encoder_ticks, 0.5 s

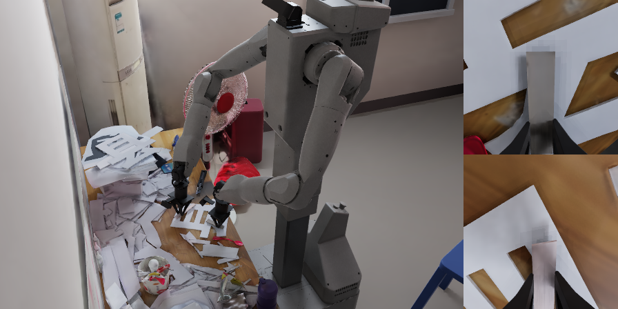R joints -46 -34 94 71 -87 -41 -20, 514 -136 25, 11 9 -99, 48 -88 -3, 18. L joints 39 28 -96 -83 67 49 -22, 379 -2 20, 9 -10 -99, -83 -56 -2, 19. Torso joints -94. Base. Head 0 60. Camera 899 1389 1411, -32 -76 -56, -92 39 0
1528,1663,3114,2855,1061,1578,1816,18,2492,2363,954,1100,2806,2608,1798,19,-94,0,0,2048,2048,2733

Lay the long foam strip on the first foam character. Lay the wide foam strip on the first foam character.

1530,1667,3116,2851,1064,1579,1817,12,2497,2357,941,1107,2810,2602,1799,12,-94,0,0,2048,2048,2733
